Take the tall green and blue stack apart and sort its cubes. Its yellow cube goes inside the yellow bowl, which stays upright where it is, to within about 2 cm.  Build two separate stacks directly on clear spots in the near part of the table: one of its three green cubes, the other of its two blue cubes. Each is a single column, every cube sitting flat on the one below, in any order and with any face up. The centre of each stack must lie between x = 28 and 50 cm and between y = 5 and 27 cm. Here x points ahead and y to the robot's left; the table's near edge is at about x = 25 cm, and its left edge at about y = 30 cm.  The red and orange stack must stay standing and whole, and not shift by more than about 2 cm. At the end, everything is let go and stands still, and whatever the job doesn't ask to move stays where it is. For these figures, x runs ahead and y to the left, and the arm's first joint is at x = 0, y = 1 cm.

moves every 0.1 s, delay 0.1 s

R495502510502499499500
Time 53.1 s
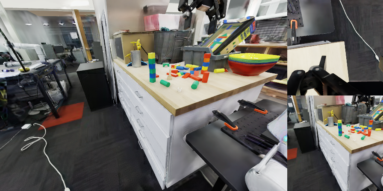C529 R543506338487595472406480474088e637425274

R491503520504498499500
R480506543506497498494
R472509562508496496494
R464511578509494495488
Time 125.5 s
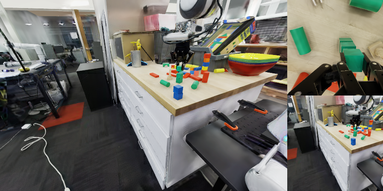C529 R552547399499600501433499574030e611420316

R500500496
R500501498
hold
hold
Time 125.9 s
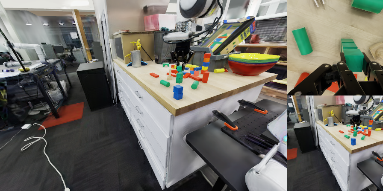C529 R552548398500600500433500574030e611420316

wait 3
R499504502
R499509503
R499510504
R499511504
R498510504
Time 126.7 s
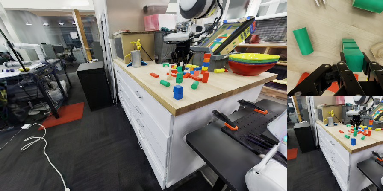C529 R553549398500600499433501574030e611420316

R498508504
R497506505
R497505505
R497505505
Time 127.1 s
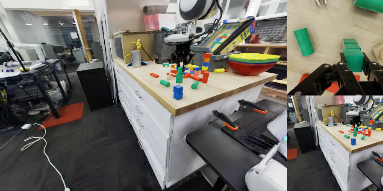C529 R553550398500600499433501574030e610420317

R497505505
R497504505
R498503504
R499502503
hold
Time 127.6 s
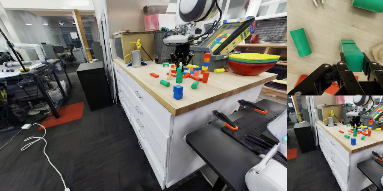C529 R552551399500600499433500574030e610420318

R500499501501500500528
R500499501501500500528
R501499501501500500526
R501499500500500500516
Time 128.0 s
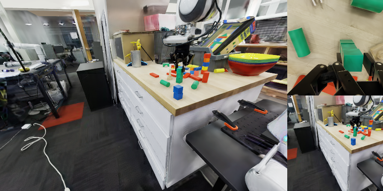C529 R552551399499600500433500574051e610420318

R501499500500500500506
hold
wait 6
R501487499500500500506
R501474499500500500506
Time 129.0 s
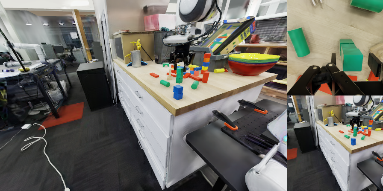C529 R552550399499600500433499574059e610420317

R501452499500500499521
R502435498499500499516
R502439497499500500521
R502450495499500500511
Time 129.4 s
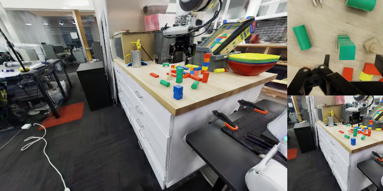C529 R552536401500600501433499575080e613419312

R502472494499499500508
R501489494
R501499494
R500502495497500500500
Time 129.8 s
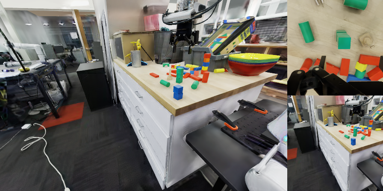C529 R552529401500600503433498574088e616418307

R500502495497500500500
R500502495497500500500
R499502496
R498501497
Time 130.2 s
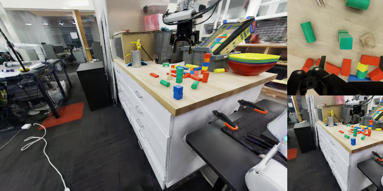C529 R553529400501600501433499574088e616418307

R498501499
R498500500
hold
hold
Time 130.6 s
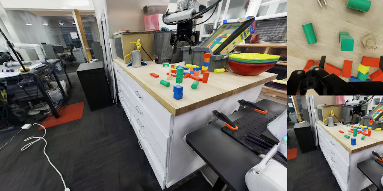C529 R553529399500600500433500574088e616418307

hold
hold
hold
hold
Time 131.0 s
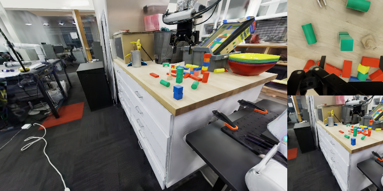C529 R552529399500600500433500574088e616418307

hold
hold
hold
hold
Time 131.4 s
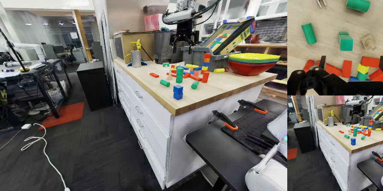C529 R552529399500600500433500574088e615418308

hold
hold
hold
hold
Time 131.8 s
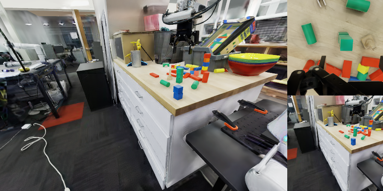C529 R552529399500600500433500574088e615418308

hold
hold
hold
hold
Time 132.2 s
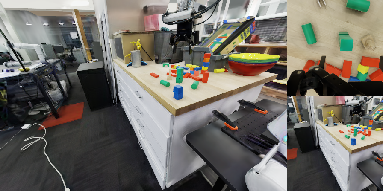C529 R552529399500600500433500574088e615418308

done
